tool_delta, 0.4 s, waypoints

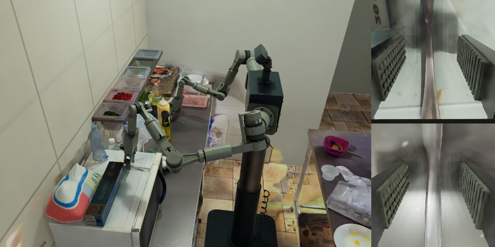R -88 1386 2105, -19 98 11, 49 -1 87, 43. L -275 1079 1224, -13 99 3, 19 0 98, 45. Camera 1404, 0 56 83, 100 0 0

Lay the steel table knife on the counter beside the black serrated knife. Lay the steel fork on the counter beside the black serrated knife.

R500497504500500500457 L499498508500500500455
